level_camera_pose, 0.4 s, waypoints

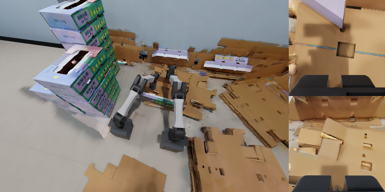R 286 791 811, 14 55 82, 98 3 -19, 0. L 94 891 695, 6 93 37, 98 2 -21, 0. Camera 959, 0 83 56, 100 0 0
R571698453514555582598503481000 L523723424506593537598502479000

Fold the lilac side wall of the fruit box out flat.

R578712459517550585598500480000 L524724423507593535598501478000
